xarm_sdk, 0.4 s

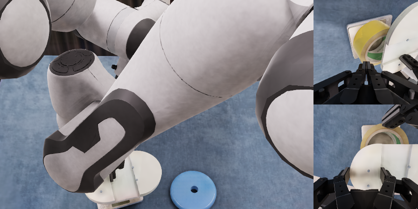R 294 111 110, -2 1 -100, 27 -96 -1, 57. L 401 93 101, -50 38 -78, -87 -23 44, 1. Camera -136 -17 835, 66 0 -75, 0 -100 0
right.set_servo_cartesian([294.5, 111.1, 110.1, -179.2, 0.8, 15.6])
right.set_gripper_position(566)
left.set_servo_cartesian([400.7, 92.5, 100.9, 150.4, 26.4, -89.3])
left.set_gripper_position(15)

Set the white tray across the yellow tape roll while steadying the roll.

right.set_servo_cartesian([301.2, 116.4, 109.6, -180.1, -0.4, 15.2])
right.set_gripper_position(169)
left.set_servo_cartesian([399.7, 94.5, 102.9, 150.8, 26.6, -89.1])
left.set_gripper_position(2)
